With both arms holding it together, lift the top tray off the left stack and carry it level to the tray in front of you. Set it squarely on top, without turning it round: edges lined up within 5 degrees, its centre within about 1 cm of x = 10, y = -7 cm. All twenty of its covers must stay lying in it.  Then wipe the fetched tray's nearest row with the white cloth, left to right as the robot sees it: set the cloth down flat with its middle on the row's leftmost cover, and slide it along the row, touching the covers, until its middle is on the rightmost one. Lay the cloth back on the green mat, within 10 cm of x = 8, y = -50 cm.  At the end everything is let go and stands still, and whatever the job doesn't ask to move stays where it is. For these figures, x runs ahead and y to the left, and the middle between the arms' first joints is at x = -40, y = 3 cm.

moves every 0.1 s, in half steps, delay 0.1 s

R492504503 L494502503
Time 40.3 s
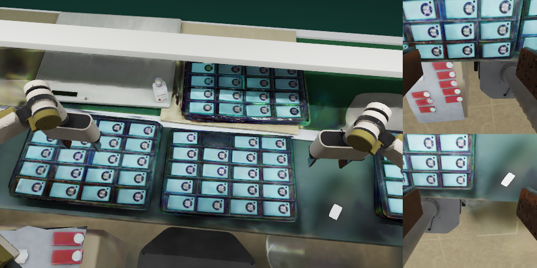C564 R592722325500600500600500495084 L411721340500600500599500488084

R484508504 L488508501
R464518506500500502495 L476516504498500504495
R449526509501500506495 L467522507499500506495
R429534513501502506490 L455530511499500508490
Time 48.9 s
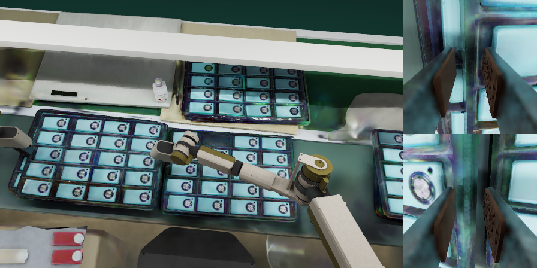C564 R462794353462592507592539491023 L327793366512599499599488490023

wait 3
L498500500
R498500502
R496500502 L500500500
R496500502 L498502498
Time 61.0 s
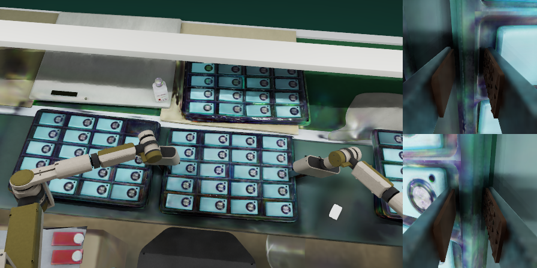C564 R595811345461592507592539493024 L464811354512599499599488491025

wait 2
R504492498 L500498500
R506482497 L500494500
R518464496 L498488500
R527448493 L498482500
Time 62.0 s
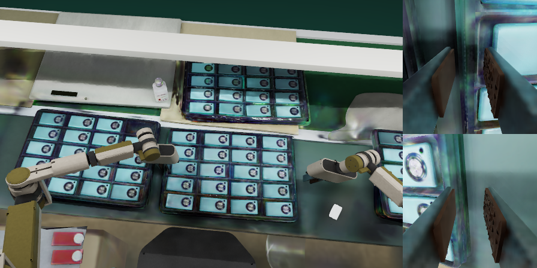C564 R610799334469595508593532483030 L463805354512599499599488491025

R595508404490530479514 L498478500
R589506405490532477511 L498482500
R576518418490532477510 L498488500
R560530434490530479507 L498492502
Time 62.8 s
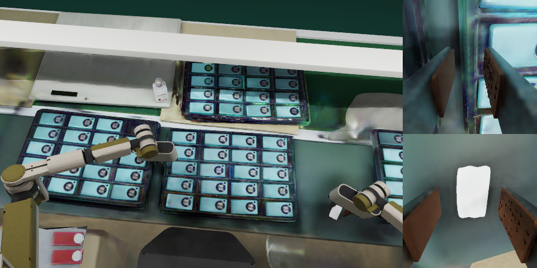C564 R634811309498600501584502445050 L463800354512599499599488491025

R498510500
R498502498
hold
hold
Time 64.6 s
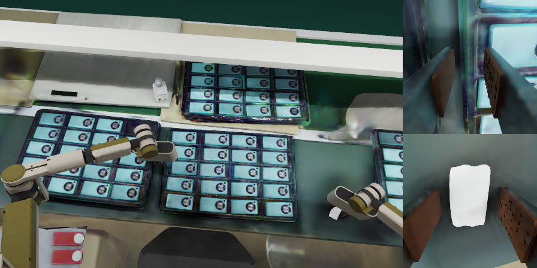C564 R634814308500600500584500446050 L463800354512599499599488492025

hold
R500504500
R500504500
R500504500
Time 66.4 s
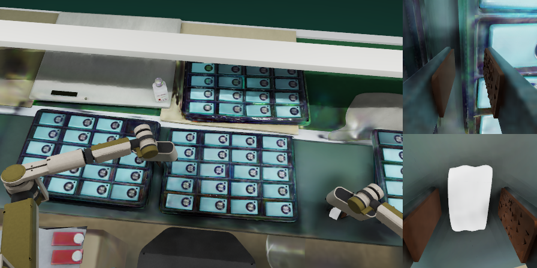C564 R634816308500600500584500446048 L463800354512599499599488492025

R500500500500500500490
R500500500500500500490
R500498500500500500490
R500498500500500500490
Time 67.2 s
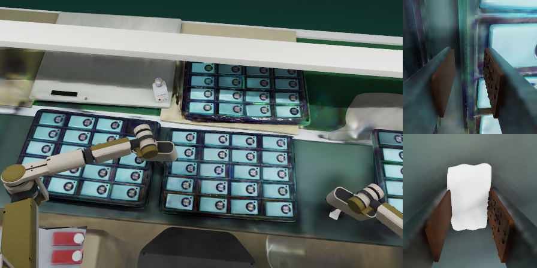C564 R634816308500600500584500446029 L463800354512599499599488492025

R500500500500500500495
R500500500500500500495
R500500500500500500495
R500500500500500500505
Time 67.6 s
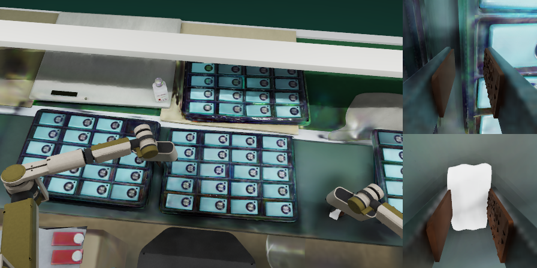C564 R634816308500600500584500446029 L463800354512599499599488492025

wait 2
R500492500
R500482500
R500460500
R498442500
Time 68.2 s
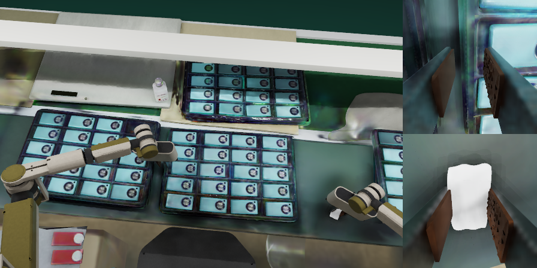C564 R634811308500600500584500446029 L463800354512599499599488492025

R470434505
R442432508502502500500
R407460511502508500500
R381488514500514500500
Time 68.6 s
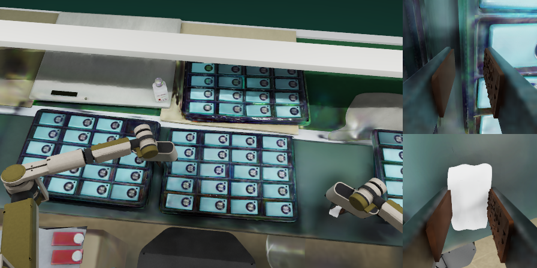C564 R623799309501600500582500442029 L463800354512599499599488492025

R370498511500518500500
R370500511502522500500
R370502511502524500500
R370502509500528500500
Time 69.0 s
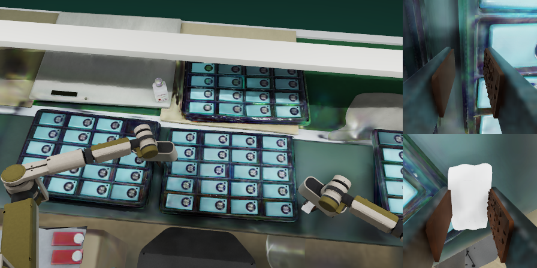C564 R596798311501600501569500428030 L463800354512599499599488492025

R366500509500532502500
R364500509502534502500
R368500509502536500500
R368500507500536500500
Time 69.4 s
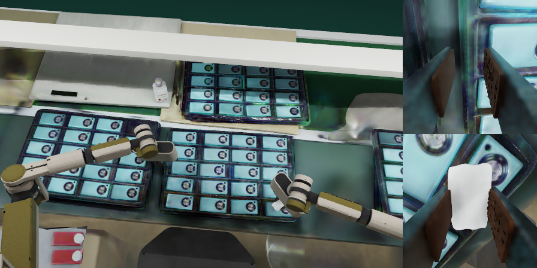C564 R568798313502600501546500411030 L463800354512599499599488492025

R368500509500536500500
R370500509500536500500 L500502500
R368500507500534500500 L502504500500500500495
R364498505502530500500 L504506500500500500495
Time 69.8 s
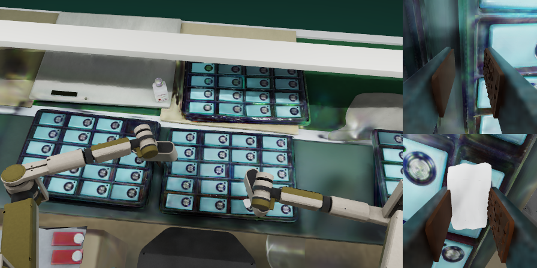C564 R541799315503600500518499402030 L463800354512599499599488492022

R364498505502528500500 L504510502500500500490
R370500507500526500500 L506512501500500500490
R370500507500520500500 L506514499500500500492
R368498505500516500500 L506516499500500500495
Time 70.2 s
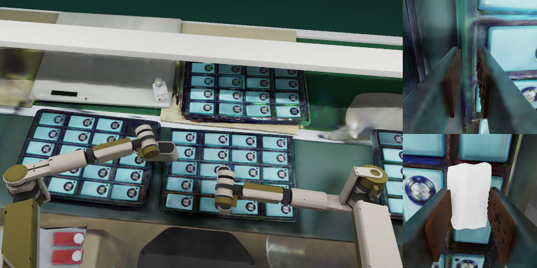C564 R514799318503600500497500400030 L464802355512599499599488492009

R368498505500510502500 L504516500
R374500506500506500500 L502516500
R388502505 L502514500500500500495
R406506503 L500512500500500500495
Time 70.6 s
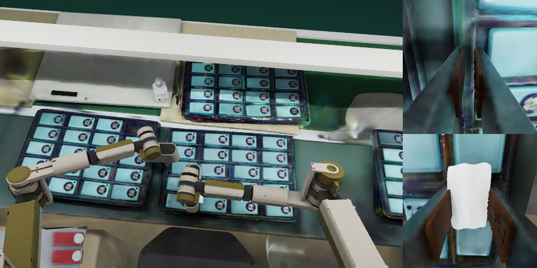C564 R488799319504600500492500400030 L465806355512599499599488492000

R432520499 L500510500
R458534498 L500508498
R482530498 L500506498
R496522498
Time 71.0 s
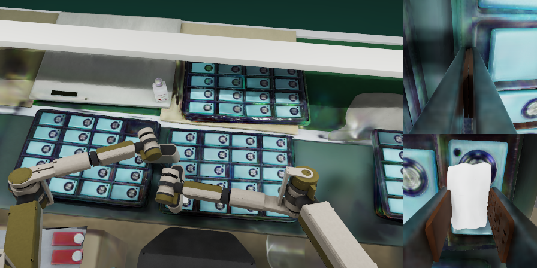C564 R479805320504600500492500400030 L465807355512599499599488492000

R500510498
hold
hold
hold
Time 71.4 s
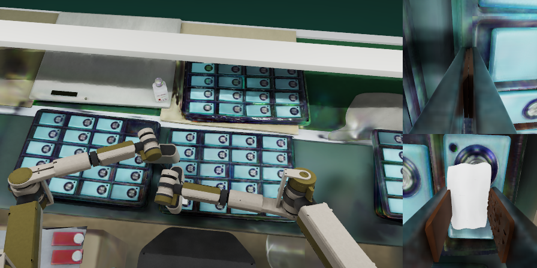C564 R479806320504600500491500400030 L464808355512599499599488492000

hold
L500502500
hold
hold
hold
L502506500
L502508500
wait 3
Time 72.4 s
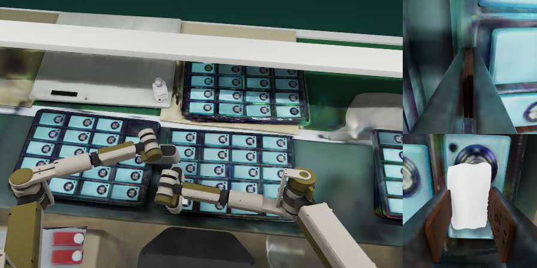C564 R479806320504600500492500400030 L465809355512599499599488492000

L500502500
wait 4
R500502500
R500504498 L500502500
R500504498
R498504498
R498504498
R500502496
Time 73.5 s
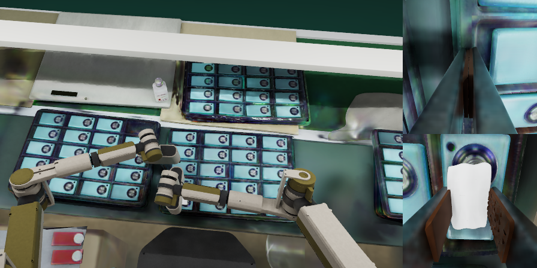C564 R478807319504600500492500400030 L465809355512599499599488492000

R500504496
R500504498
R498504498
R498504498
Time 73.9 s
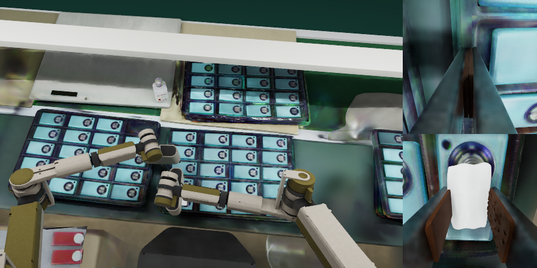C564 R478807319504600500492500400030 L465809355512599499599488492000

hold
R500502498
R500504498
R500504500
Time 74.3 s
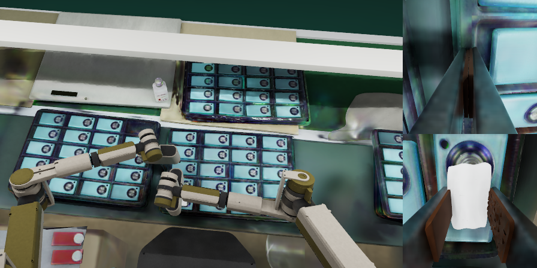C564 R478808318504600500492500400030 L465809355512599499599488492000

R500504500
hold
R500504500
R500500500 L500502500
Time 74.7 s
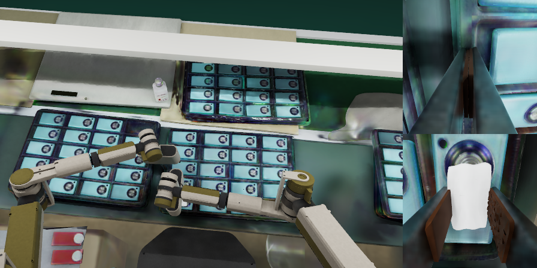C564 R478808318504600500492500400030 L465809355512599499599488492000

R500500500
R500500500
R500496500
hold
R512500501
R524502498
R530502499
R530504499
R530504499
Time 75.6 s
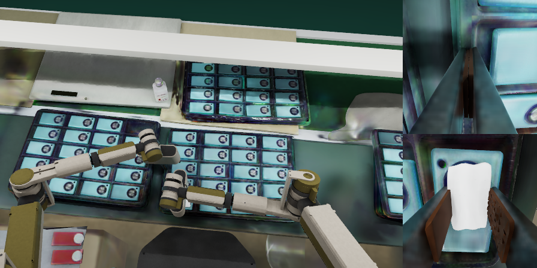C564 R483808317503600500492500400030 L465809355512599499599488492000

R528502497
R528502499
R530502499
R522500500
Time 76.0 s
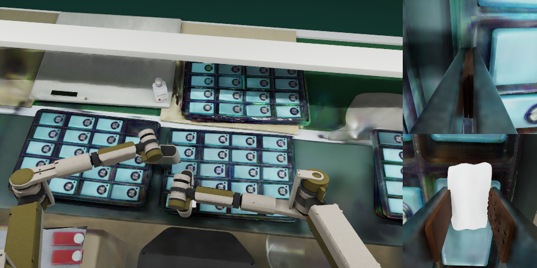C564 R489808317503600500492500400030 L465809355512599499599488492000

R520500500
R526502499500500498500
R530502499
R528500499
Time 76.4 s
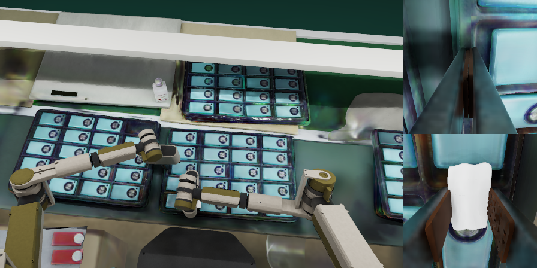C564 R494808317504600500492500400030 L465809355512599500599488492000

R530500499
R530500499
R528502499
R528502497
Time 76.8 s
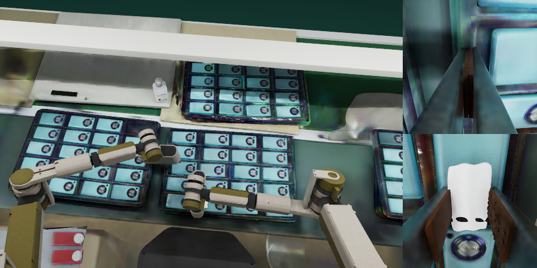C564 R500809316504600500492500400030 L465809355512599500599488492000

R522502498
R522502500
R526500499500500498500
R528500499
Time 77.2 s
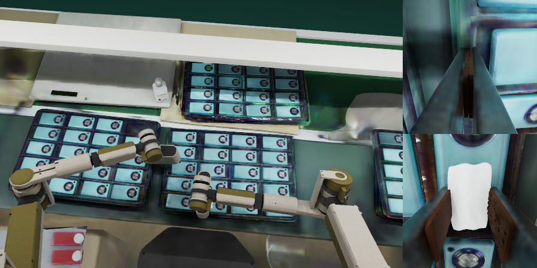C564 R505809316504600500492500400030 L465809355512599500599488492000

R528500499
R530502499
R530502499
R530500497
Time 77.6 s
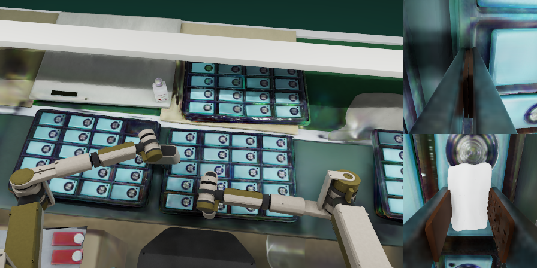C564 R511809315505600500492500400030 L465809355512599500599488492000

R530500497
R520500500
R520502500
R526502499500500498500
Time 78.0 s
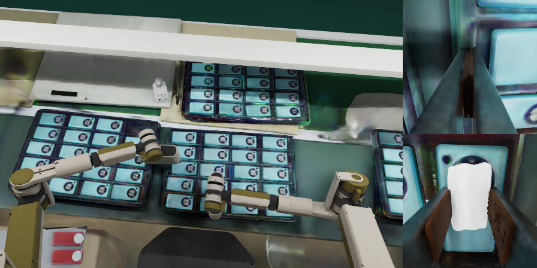C564 R516809315505600500492500400030 L465809355512599500599488492000

R530500499
R530500499
R530502499
R530502497
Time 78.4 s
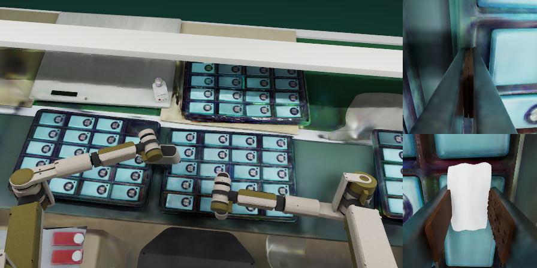C564 R522809315505600500492500400030 L465809355512599500599488492000

R528500499
R528500499
R522502500
R522502500
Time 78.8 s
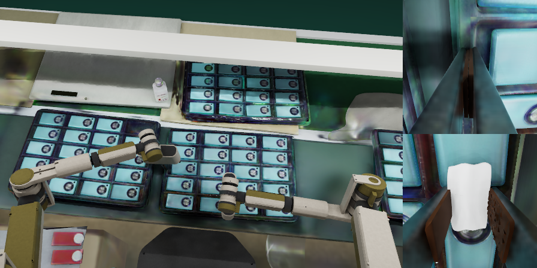C564 R527809314505600500492500400030 L465809355512599500599488492000

R526500499500500498500
R530500497
R530502497
R530502499
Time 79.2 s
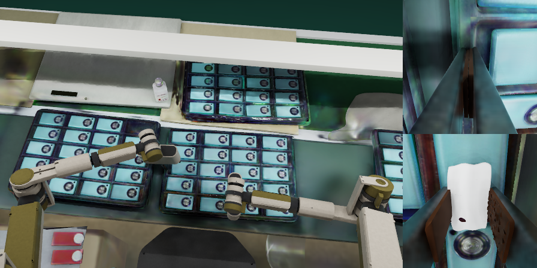C564 R533809314506600500492500400030 L465809355512599500599488492000

R528500499
R530502499
R530504499
R522504500
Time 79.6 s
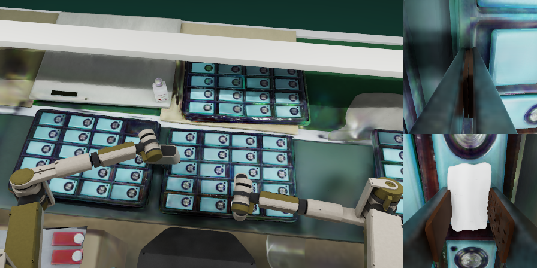C564 R538809314505600500493500400030 L465809355512599500599488492000

R524502498
R530500497500500498500
R550506499
R536504496
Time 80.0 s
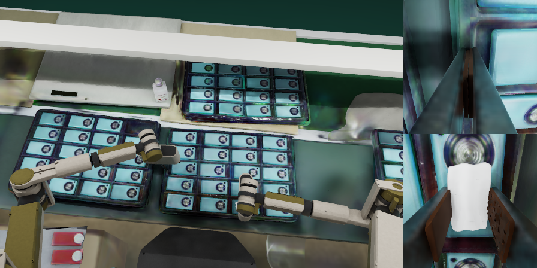C564 R542809313506600499493500400030 L465809355512599500599488492000

R550508495
R540506496
R556512492
R544504498500502496500
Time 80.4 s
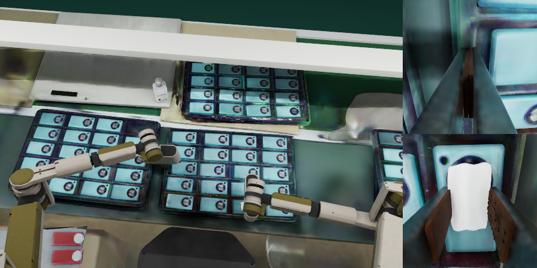C564 R548809313506600500493500400030 L465809355512599500599488492000

R530502495
R530504497
R530502499
R532500499 L498502502
